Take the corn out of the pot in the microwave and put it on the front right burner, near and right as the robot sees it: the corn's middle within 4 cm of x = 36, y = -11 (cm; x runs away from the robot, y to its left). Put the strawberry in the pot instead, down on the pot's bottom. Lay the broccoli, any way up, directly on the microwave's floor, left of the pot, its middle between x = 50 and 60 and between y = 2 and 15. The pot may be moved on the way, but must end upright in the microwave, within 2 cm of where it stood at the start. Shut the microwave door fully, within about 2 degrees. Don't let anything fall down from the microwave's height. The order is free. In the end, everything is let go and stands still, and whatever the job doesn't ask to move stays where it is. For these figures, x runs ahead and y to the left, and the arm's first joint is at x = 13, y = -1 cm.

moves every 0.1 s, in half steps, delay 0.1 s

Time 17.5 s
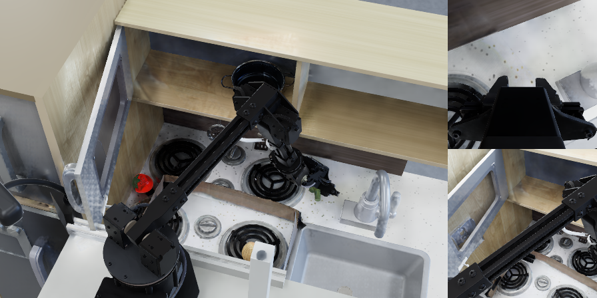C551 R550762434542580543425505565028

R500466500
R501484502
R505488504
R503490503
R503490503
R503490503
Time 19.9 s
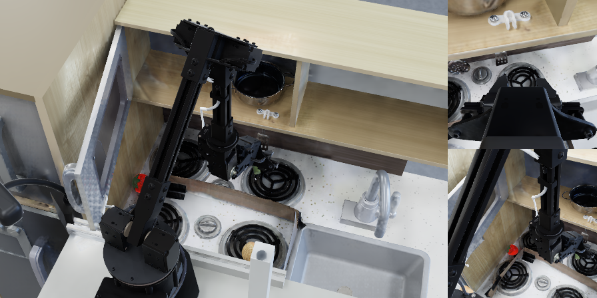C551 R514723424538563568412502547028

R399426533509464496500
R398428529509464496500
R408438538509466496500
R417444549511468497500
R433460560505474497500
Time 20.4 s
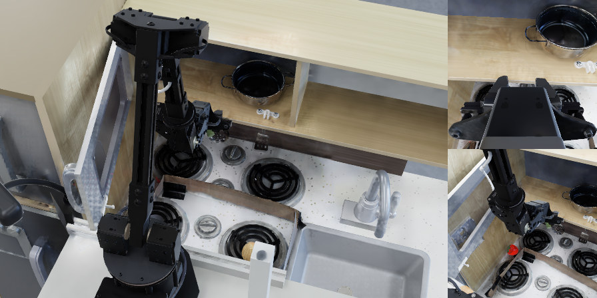C551 R493708431520557580403502523028

R444472569501480498500
R462492589494486500500
R475512599485490502500
R485520594484492499500
R490534578477494500500
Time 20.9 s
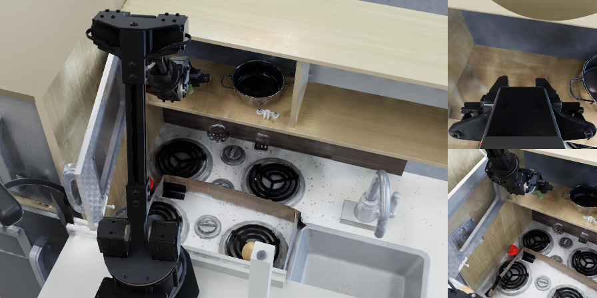C551 R483701452509560579400502509028

R491536552479496500500
R492538529481498501500
R491532510483498501500
R492522506490498499500
R493514504494496498522
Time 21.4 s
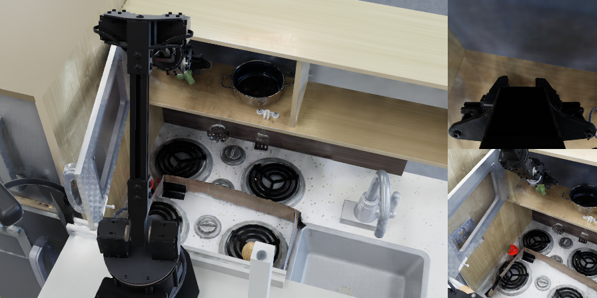C551 R483707461508571570400502509028

R493512502496496499522
R491510502498498499513
R492510500
R494510500
R492510500
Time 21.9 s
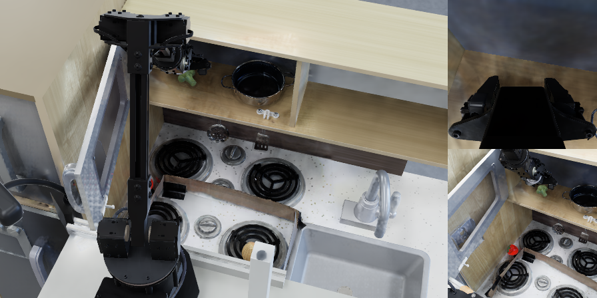C551 R483708461508572569400502509049

R494508500
R498502501
hold
hold
hold
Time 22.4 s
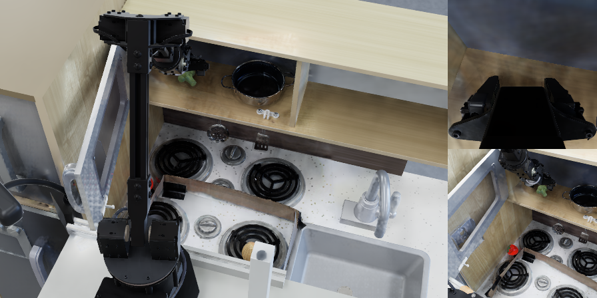C551 R482709462507573568400502508049

hold
R499482498513498500500
R497464495523498498500
R499450475533502501500
R500440458537502500500
R507452427525504501500
R512468401512506503500
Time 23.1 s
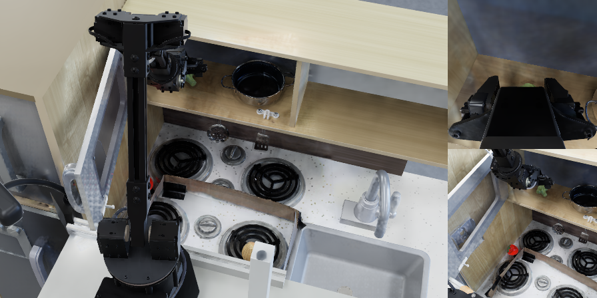C551 R481702455507557582400504506049

R508488400501502504505
R502502413496498505505
R498528429488490507500
R491548437481484509500
R489564457476478510500
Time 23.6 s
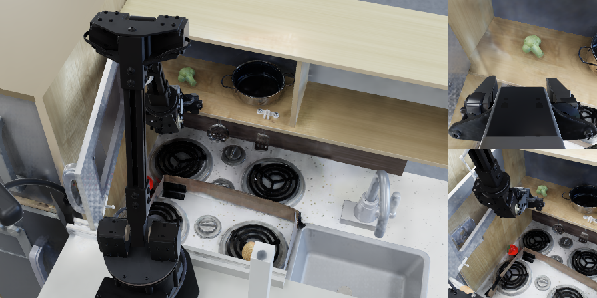C551 R478704434498560580400501497053

R487576473472470511500
R482582482470464510500
R478582489472462509500
R471580494476454503500
R462580495479448500500
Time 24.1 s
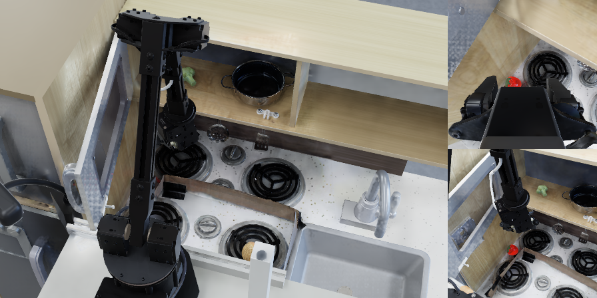C551 R471723429468575558408492461053

R465578506483446495500
R467576513486442490500
R465576519492440483500
R471576523497440480500
R475574520498444479500
